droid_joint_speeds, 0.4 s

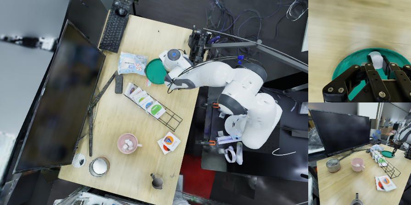R joints -28 30 -5 -124 7 154 -39, 472 -310 30, 0 -1 -100, 0 100 -1, 24. Camera 526 93 1406, 1 -13 -99, -99 -12 0

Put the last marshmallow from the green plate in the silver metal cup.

[0.07, -0.42, -0.05, -0.05, -0.09, -0.37, 0.10, 0.73]
